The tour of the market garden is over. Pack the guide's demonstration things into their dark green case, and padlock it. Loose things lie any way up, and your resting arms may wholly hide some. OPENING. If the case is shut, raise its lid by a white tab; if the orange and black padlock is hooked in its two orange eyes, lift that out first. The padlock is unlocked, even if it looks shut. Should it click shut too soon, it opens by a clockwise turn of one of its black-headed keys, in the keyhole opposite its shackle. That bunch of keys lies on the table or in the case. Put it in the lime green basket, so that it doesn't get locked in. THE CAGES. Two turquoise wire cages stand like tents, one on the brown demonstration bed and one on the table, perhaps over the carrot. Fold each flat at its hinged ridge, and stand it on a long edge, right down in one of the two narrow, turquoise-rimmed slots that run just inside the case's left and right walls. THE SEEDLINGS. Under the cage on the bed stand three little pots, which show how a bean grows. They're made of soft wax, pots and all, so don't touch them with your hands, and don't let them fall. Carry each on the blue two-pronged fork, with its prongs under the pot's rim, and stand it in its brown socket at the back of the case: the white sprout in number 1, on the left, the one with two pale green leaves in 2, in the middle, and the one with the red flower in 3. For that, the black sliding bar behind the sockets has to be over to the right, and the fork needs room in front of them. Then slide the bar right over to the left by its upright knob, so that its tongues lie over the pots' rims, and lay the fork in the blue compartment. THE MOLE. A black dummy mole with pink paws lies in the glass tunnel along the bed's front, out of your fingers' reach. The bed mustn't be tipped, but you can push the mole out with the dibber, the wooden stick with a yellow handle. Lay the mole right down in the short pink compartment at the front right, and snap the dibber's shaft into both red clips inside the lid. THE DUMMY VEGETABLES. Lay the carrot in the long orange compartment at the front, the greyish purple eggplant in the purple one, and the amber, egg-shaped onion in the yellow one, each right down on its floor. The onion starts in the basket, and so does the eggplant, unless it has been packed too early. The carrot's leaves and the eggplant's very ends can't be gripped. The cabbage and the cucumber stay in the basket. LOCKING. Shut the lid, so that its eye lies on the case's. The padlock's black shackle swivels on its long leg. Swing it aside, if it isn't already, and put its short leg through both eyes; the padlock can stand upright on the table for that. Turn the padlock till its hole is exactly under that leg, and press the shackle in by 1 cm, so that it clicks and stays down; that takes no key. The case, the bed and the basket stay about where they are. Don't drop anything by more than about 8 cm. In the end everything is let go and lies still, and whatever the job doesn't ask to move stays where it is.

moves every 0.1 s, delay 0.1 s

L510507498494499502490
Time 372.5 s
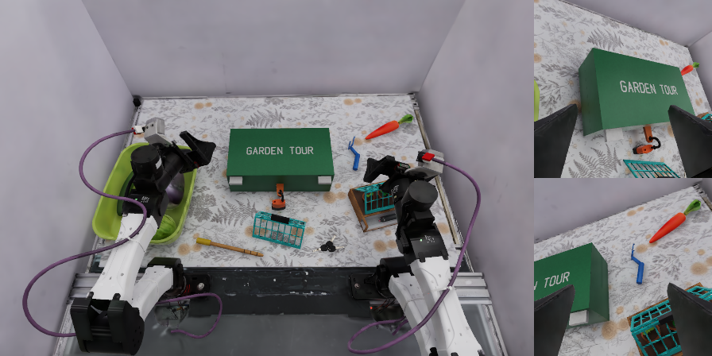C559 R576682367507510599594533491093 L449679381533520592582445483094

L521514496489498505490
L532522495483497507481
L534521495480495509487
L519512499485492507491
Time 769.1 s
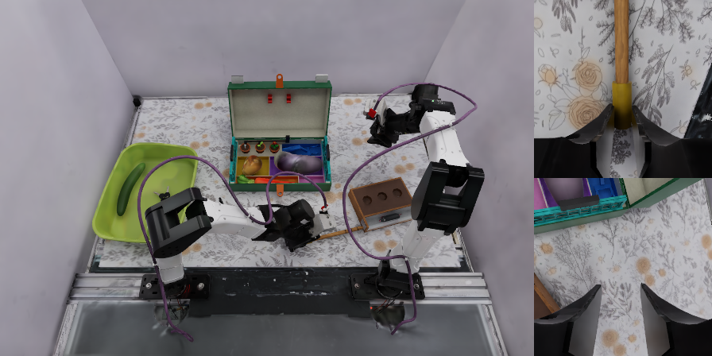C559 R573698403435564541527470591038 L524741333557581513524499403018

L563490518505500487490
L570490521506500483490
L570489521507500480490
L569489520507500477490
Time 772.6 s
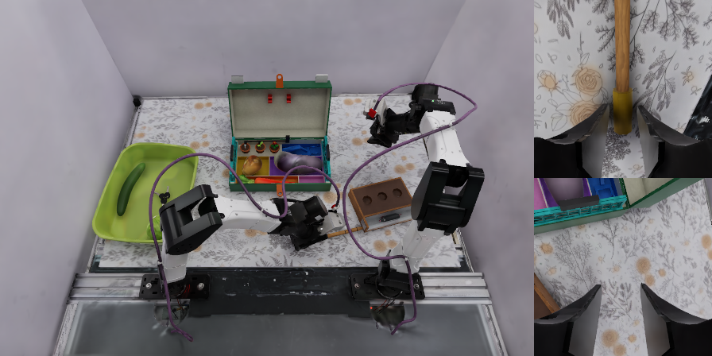C559 R573698403435564541527470591038 L525741333546588510524499403030

L498501499
L498497499500500498500
L497494499501500495500
L498493499501500494500
L498493500501500495500
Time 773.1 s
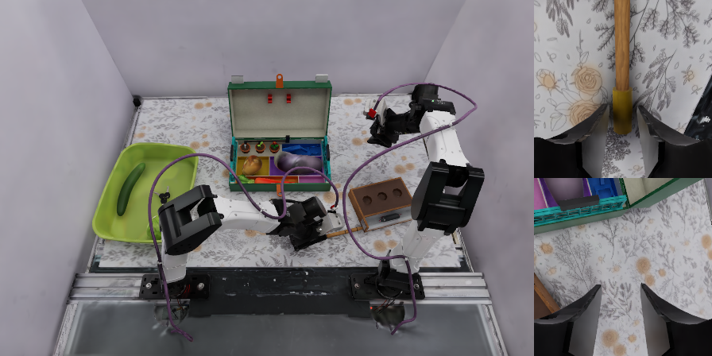C559 R573698403435564541527470591038 L525742333548587511524499403030

L499493500
L499492500
L498491500502501492500
L498490500503501486500
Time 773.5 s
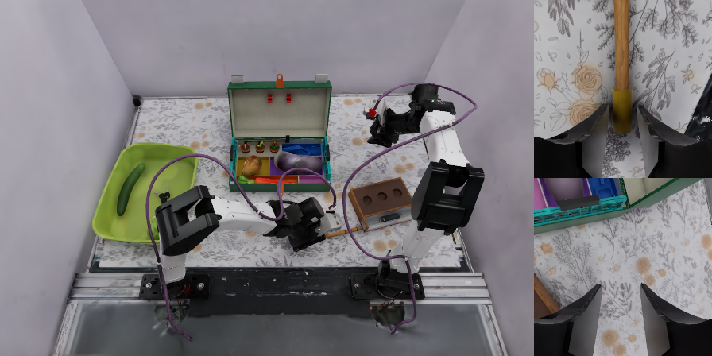C559 R573698403435564541527470591038 L525742333549586512524499403030

L498490500505501481500
L501490501505501480500
L506490504504501484500
L507490505503501489500
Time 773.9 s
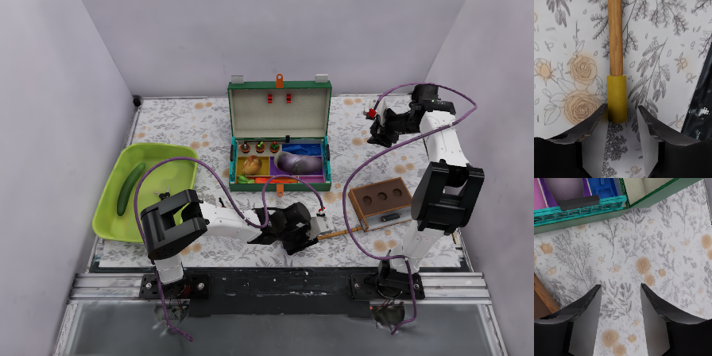C559 R573698403435564541527470591038 L522741331562578514522500403030

L507491505501500493500
L505491506501500495500
L504492506501500496500
L504492506501500496500
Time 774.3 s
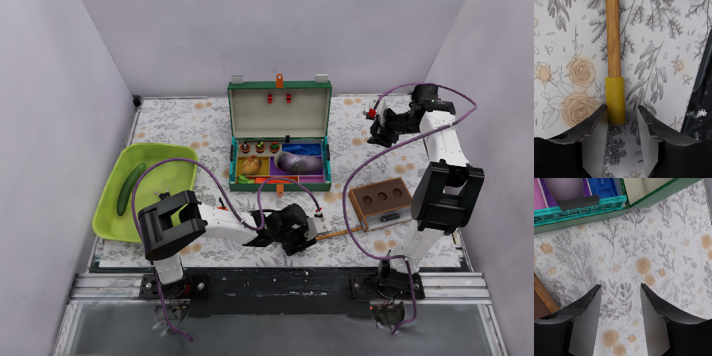C559 R573698403435564541527470591038 L523741331565575514522499402030

L504493506502500496500
L503495504502500496500
L502498502502500497500
L502501502
